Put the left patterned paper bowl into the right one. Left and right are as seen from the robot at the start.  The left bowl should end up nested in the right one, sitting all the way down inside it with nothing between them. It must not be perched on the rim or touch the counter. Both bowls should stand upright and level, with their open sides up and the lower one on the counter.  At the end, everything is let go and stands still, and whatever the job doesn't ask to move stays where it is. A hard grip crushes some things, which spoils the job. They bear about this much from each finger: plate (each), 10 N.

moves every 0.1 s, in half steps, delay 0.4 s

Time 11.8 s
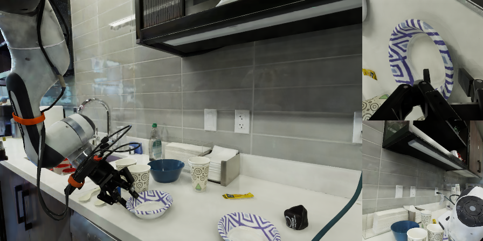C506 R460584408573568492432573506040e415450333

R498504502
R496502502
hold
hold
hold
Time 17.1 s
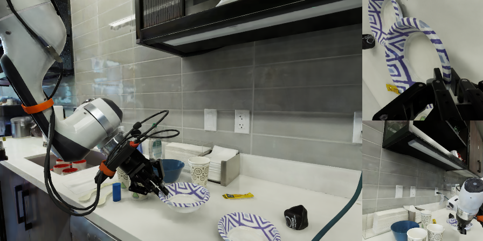C506 R490571392570571493429570508011e408445319

R619508463
R604510472502498504500
R580508485
R561506495
R540504505
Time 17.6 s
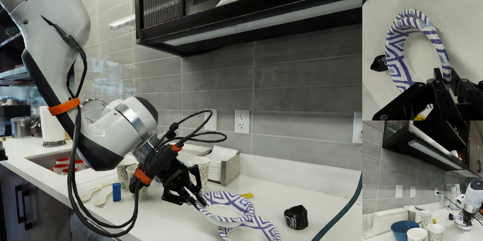C506 R516570376568573493427568508011e416446317

R525502511
R518500514
R515500512
R515500512
R515500512
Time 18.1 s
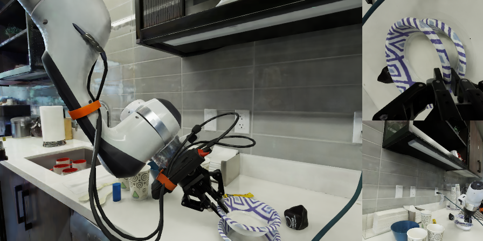C506 R526572371567574493426567508011e423448317

R513500510
R509502507
R506502505
hold
hold
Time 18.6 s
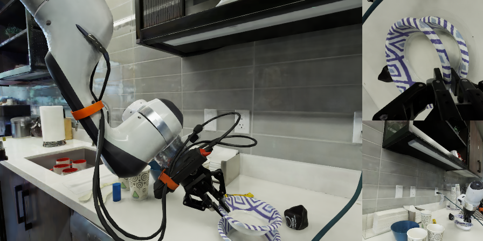C506 R528572372567574493426567508011e424448317

hold
R498498498
R498498498
R498498498
R498498498
